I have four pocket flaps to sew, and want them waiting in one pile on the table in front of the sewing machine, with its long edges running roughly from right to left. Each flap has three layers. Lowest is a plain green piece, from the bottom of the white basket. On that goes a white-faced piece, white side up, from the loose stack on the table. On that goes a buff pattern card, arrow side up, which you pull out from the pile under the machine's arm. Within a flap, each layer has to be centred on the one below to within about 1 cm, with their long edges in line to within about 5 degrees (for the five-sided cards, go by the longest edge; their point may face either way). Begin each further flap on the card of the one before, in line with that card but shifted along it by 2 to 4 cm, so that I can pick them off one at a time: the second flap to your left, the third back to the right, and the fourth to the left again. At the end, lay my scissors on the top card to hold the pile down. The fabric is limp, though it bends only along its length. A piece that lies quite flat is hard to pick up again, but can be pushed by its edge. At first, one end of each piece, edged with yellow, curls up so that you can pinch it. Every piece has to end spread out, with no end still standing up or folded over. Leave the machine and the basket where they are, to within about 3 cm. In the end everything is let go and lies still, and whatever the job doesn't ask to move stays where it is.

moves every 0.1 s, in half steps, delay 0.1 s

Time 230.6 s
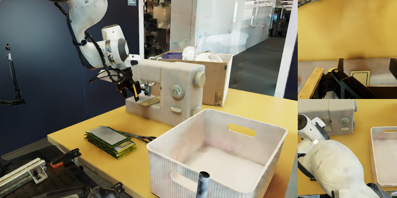C520 R481591507521595523424501565075e439474392

R530506534506492497500
R526504530504492497500
R525504527504492497500
R523504525504492497500
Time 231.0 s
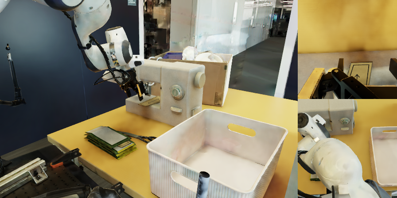C520 R485592511522594525424501565075e440478395

R521506523504492497500
R520506521504492499500
R520504519504492499500
R520504519504494499500
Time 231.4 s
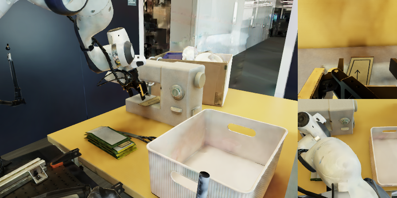C520 R487592513523593527423501564075e441480396

R514502514504494499500
R509502509502494498500
R505502507502494498500
R505502505502494498500
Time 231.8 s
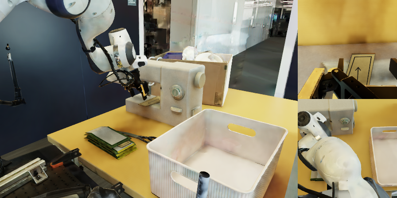C520 R488592515524593528423500564075e441481396

R504502502502494500500
R506502503
R504502501
hold
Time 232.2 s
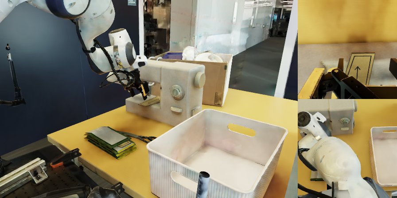C520 R489592515524593529422501563075e441482397

hold
hold
hold
hold
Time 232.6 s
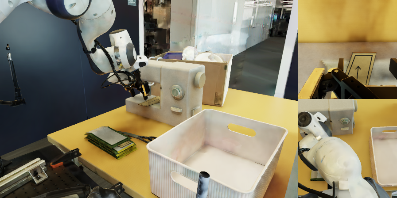C520 R489593515524593529421501562075e441482397

R496498499
R496498499
R496498499
R496498499
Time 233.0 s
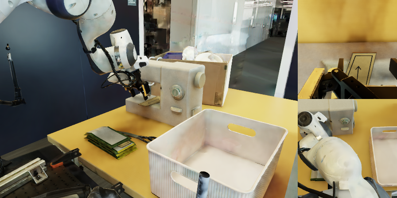C520 R489593515523593529422500562075e442482397

hold
hold
hold
hold
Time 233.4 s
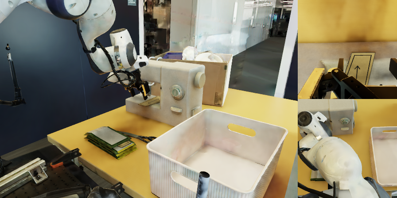C520 R489593515523593530422499562075e442482397

hold
R505518507500500498500
R510534513502500496500
R510534515
R518538520505500493500
R521536525505500491500
R521532525505500491500
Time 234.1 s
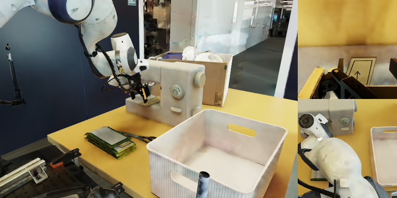C520 R489598516522592531421498562075e443485398

R521526525503500490500
R517518522503502492500
R518514520503502492500
R518514520501502492500
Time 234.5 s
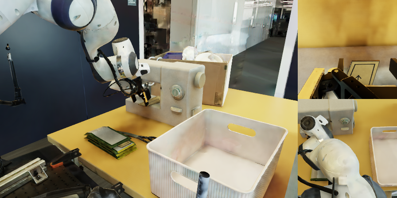C520 R490601518522592532421498561075e443489400

R520516521501502492500
R520518521501502492500
R518516518501500492500
R516512514501500492500
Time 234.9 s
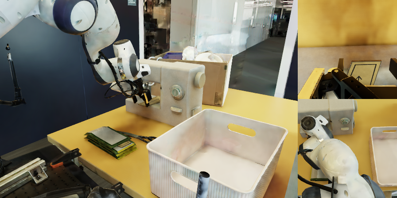C520 R491603519523592533421497562075e443491401

R515506512501500492500
R513502512501500490500
R511500509501500490500
R511500509499500492500
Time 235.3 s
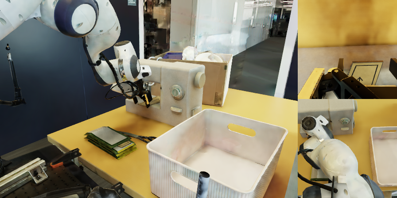C520 R492604520523591533421498561075e443492401

R507502507501502494500
R505502507
R504502502
hold
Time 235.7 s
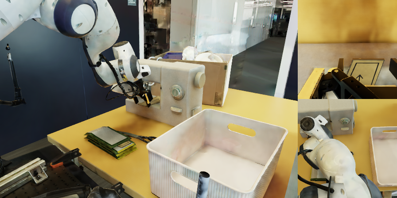C520 R493604521526591533421500561075e443493402

hold
hold
hold
hold
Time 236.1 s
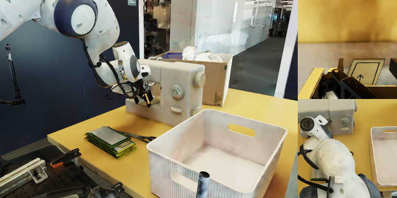C520 R493604521526591533422500562075e443493403

R498500498500500500460
R498500498500500500460
R498500498500500500460
R498500498498500500460
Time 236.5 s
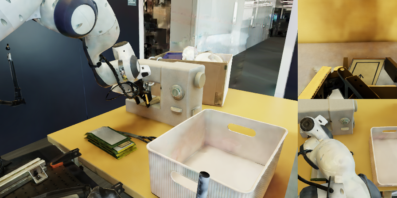C520 R493604521526591533422500562053e443493403

R498500498498500500460
R498500498498500500460
R498500498498500500460
hold
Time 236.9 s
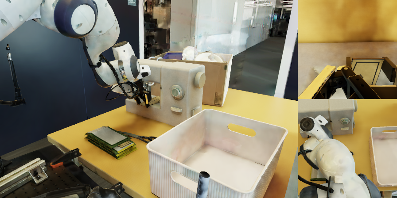C520 R493604521526591533422500562053e442492402

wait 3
R493492489
R486482482
R471482462
R455482442
R443480422
R437480409
R436480403
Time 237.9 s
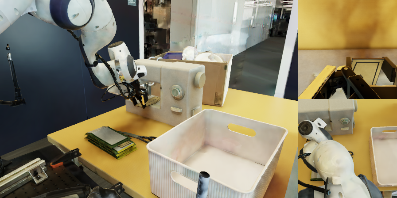C520 R487604515527591533421501562053e440486401

R432478399
R430476398
R430476402
R432476401502494502490
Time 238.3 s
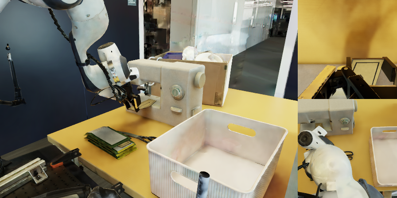C520 R479604503527591532421501562053e436477397

R434476399502486502490
R438476399502482502490
R453478407502472502490
R464478417500462502490
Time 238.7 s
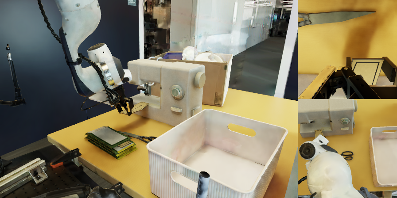C520 R471604491524591534417501555053e433470393

R477478427500452502490
R486478434502444502490
R490480438504442501490
R491480442504442501490
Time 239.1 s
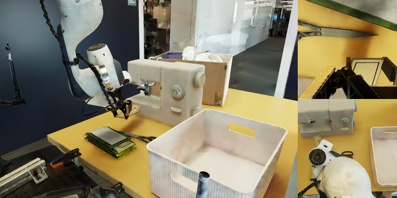C520 R469603480515592537406501535053e438467383

R488482448504442501490
R486484454504440502490
R488490454504442502490
R489490458503442504490
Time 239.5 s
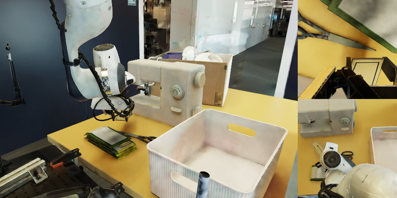C520 R469602471504592538400502507053e448468368

R491490461505442505490
R492488465505442505490
R492486467507442505490
R494484467507442505490
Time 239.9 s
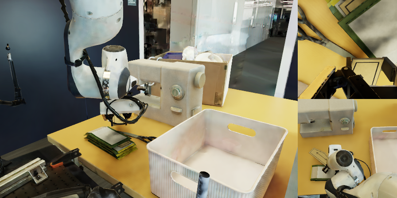C520 R468604462493593536402501479053e457473353

R494482469509442505490
R494480469509444505490
R496478469509444505490
R496476469509444505490
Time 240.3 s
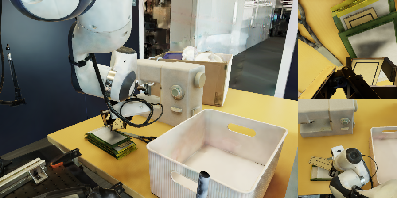C520 R467605454482593531412499453053e461479341

R498478469509444505490
R502480470512444503490
R506492485512458503490
R508502499512472503490
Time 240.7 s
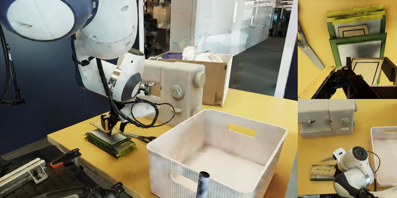C520 R466606446474593524427497431053e463483333

R509506511512484503490
R510508515510490503490
R514508516510492501490
R516500518508494499490
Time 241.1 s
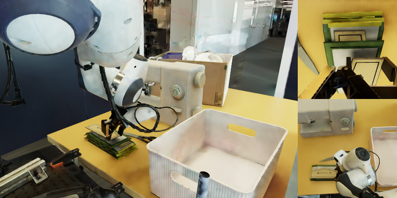C520 R465609445470592524431497428053e464486332

R518498520508494499490
R520500521508496497490
R520502521508496497490
R520504521508496497490
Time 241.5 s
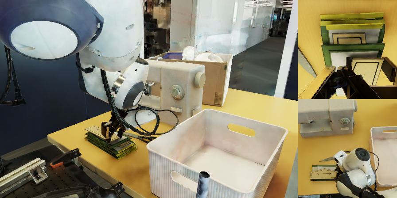C520 R465611444469592523432496427053e465488332

R520500521510496497490
R520496521510496497490
R520492521511496495490
R520492521511498495490
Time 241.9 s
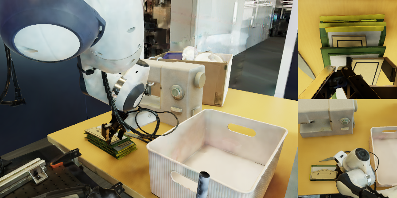C520 R465612445469592523432495427053e466488333

R520492521511498495490
R520492521511498495490
R516492516508498497490
R512492514506498499490
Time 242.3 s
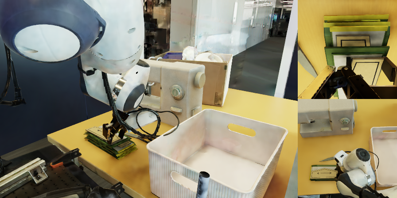C520 R467612446470592526432499426053e466489333

R507494509
R501496504
R498496502
R496496501
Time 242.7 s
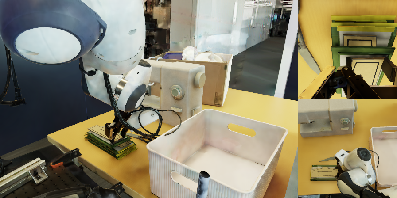C520 R468612447471592527433500426053e466489333

R498496500
R498496500
R498496500
R498496500
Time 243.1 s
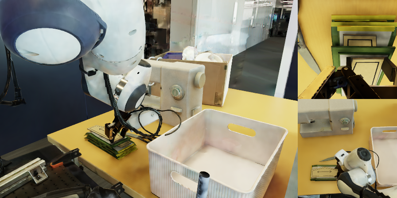C520 R468612447471592527433500426053e466489333

R498496500
hold
hold
hold
hold
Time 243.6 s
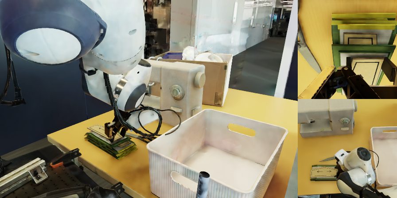C520 R467611448470591527433500426053e466489333

hold
R501500496498500500514
R501498496498500500514
R501496496498500500514
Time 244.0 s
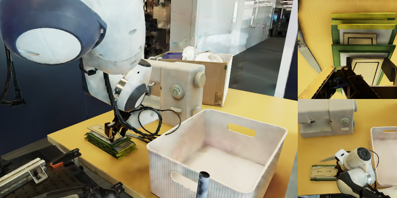C520 R467611448470591527432500426059e466489333

R501494496498500500508
R501470496
R501448494
R519442510491494491500
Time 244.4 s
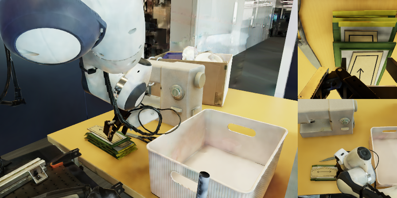C520 R467608449469591528432500427067e466488333

R535448523482488482500
R552464539475484473500
R564474554472484468500
R571486563470484466500
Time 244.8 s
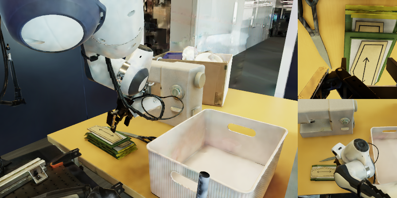C520 R472601454474594521437500422067e464484339

R577498564470486464500
R565504543477492471500
R564512534479494471500
R565518526481496473500
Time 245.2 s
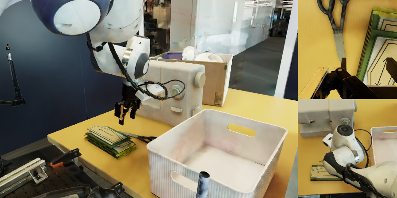C520 R478600464484598510444500417067e463482354

R564522522483496474500
R554518517485498478500
R543522513488498480500
R537526509490500485500
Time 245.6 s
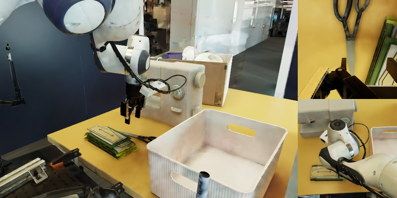C520 R483602468492600505447500415067e462483361

R532530504492500487500
R528530502492502487500
R526532503493502489500
R524532505493502489500
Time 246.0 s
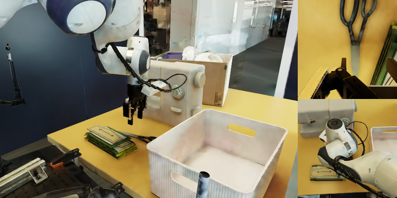C520 R485604468495600503448500414067e461483365

R521534507493502489500
R519530506493504491500
R518526504495504491500
R516522502495504493500
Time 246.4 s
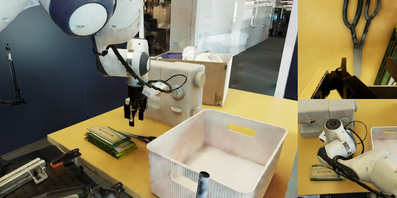C520 R486606469497600501449500414067e461484367

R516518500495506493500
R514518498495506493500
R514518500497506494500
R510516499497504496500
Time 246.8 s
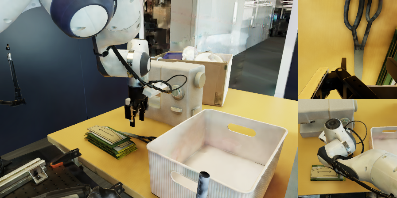C520 R488607469498600500449499414067e462485368

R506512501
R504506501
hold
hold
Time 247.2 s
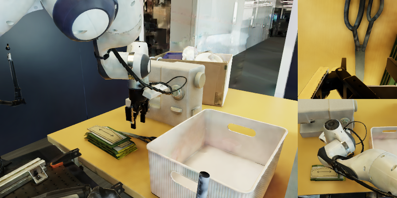C520 R488608470499600499447499415067e462486369

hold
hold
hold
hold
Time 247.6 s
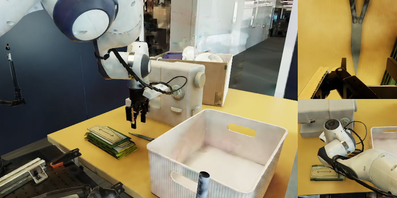C520 R489608470499600499447499415067e462486369

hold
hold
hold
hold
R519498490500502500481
